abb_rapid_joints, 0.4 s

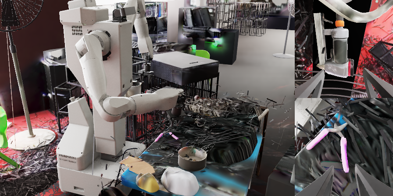R joints -41 -38 64 100 21 -12 84, 470 -53 606, -18 20 -96, 76 65 0, 37. L joints 9 126 -86 -124 -6 -13 12, 50 567 659, -3 -16 -99, -99 17 1, 66. Camera 889 -1653 1381, -33 88 -34, 94 35 0
T_ROB_R: MoveAbsJ [-41.1,-38.2,64.5,99.6,21.2,-11.9,84.2], vmax, fine, tool0;
T_ROB_R: g_MoveTo 37.4;
T_ROB_L: MoveAbsJ [8.8,125.7,-86.0,-123.7,-5.8,-12.6,12.0], vmax, fine, tool0;
T_ROB_L: g_MoveTo 65.8;

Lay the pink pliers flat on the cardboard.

T_ROB_R: MoveAbsJ [-43.1,-38.1,67.5,99.9,20.1,-11.0,83.6], vmax, fine, tool0;
T_ROB_R: g_MoveTo 38.1;
T_ROB_L: g_MoveTo 65.7;
